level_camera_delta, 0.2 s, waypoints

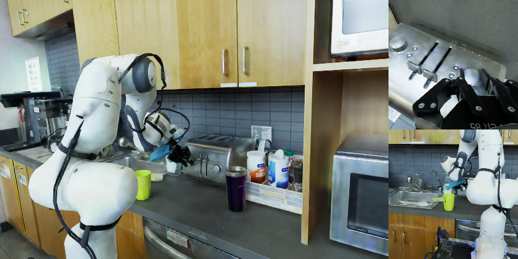R -48 384 1215, 62 75 23, -73 43 54, 34. Camera 488, -1 17 98, 100 5 0

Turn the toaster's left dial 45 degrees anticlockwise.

R499501499500500501520
